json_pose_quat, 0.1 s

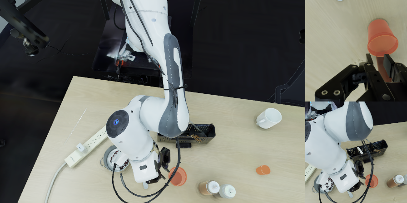R 734 198 169, 20 40 -89, -88 48 2, 25. Camera 817 164 893, -46 -5 -89, -11 99 0
{"arm": {"position": [0.734, 0.198, 0.169], "rotation": [0.194, -0.495, 0.838, 0.124], "gripper": 0.025}}

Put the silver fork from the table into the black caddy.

{"arm": {"position": [0.672, 0.083, 0.129], "rotation": [0.212, -0.502, 0.827, 0.138], "gripper": 0.026}}
